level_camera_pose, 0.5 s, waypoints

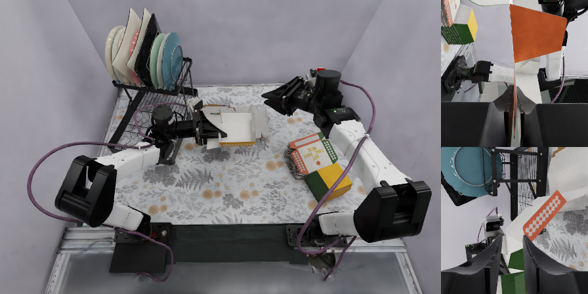R 142 542 513, -62 33 71, 36 92 -11, 23. L -4 580 397, 99 1 13, 1 -100 2, 2. Camera 849, -2 86 52, 100 2 0
R536636378438533571536592489023 L499645349599501513501400502002

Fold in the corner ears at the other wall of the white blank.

R538646379453571553573564479036 L504653343600501510501400502000
